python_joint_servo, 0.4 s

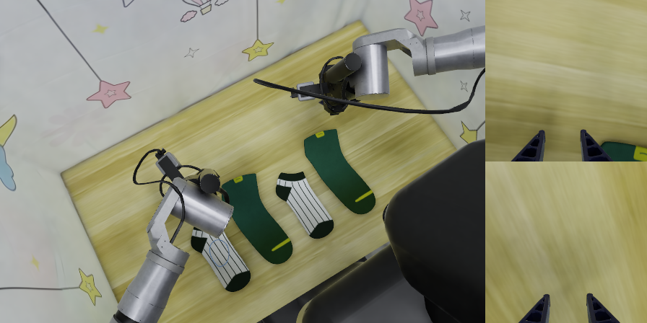R joints -67 -65 82 -98 -62 52 -96, 426 -254 60, 28 7 -96, 89 -40 23, 28. L joints -40 51 -48 -111 39 75 19, 399 159 72, 38 -9 -92, 12 -98 14, 28. Camera 177 166 1002, 22 -14 -97, -55 -83 0
right.servo_j([-1.178, -1.133, 1.432, -1.710, -1.089, 0.912, -1.675])
right.gripper.move(0.028)
left.servo_j([-0.700, 0.884, -0.841, -1.937, 0.689, 1.309, 0.337])
left.gripper.move(0.028)

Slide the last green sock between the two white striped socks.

left.servo_j([-0.704, 0.888, -0.835, -1.907, 0.675, 1.286, 0.349])
